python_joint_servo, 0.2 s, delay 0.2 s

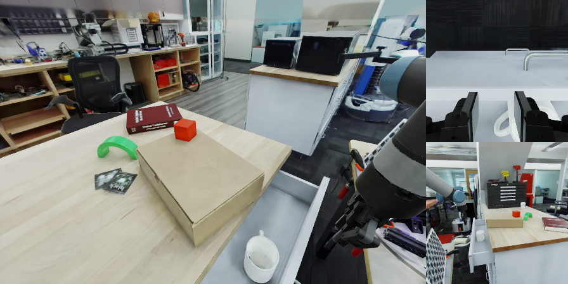R joints -148 -86 124 -132 -94 -138, 329 341 66, 11 -2 -99, 17 98 0, 28. Camera 457 615 390, 40 -73 -56, -88 -48 -2
arm.servo_j([-2.585, -1.496, 2.157, -2.310, -1.647, -2.414])
arm.gripper.move(0.028)

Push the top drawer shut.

arm.servo_j([-2.595, -1.289, 2.230, -2.591, -1.645, -2.425])
